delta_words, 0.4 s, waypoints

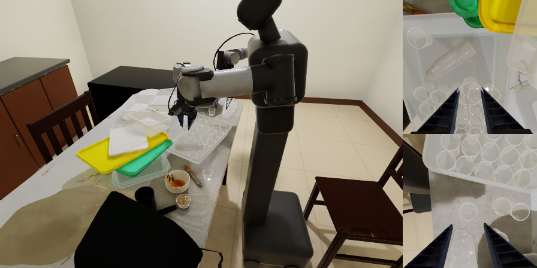R 120 613 1191, -10 94 -32, -96 0 29, 57. L -82 604 955, -9 99 -14, -84 0 54, 40. Camera 707, 0 56 83, 100 0 0

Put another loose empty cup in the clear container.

R right 0 tipaway 0 close 1 L left 4 down 5 away 9 tipaway 0 close 3
